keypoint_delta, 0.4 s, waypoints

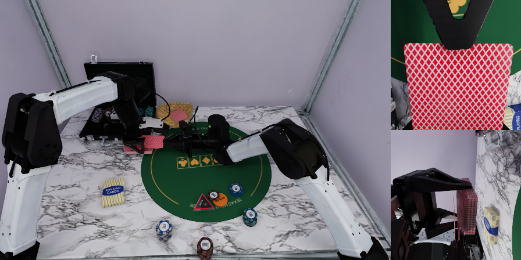R -94 525 547, -100 0 -3, 0 100 -2, 0. L -180 538 546, 18 98 0, 2 -1 -100, 63. Camera 637, 1 65 76, 100 -1 0

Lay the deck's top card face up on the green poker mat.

R499498500501480500501520500 L498500502500499504500499494
